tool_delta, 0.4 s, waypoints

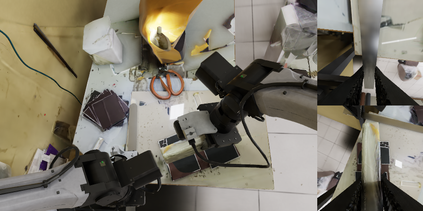R 14 610 198, -43 89 -16, -32 2 95, 34. L -177 677 85, -3 100 1, 100 3 1, 24. Camera 690, -14 89 44, 99 15 0

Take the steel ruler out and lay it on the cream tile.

R500506503497499499466 L502506497497500502476
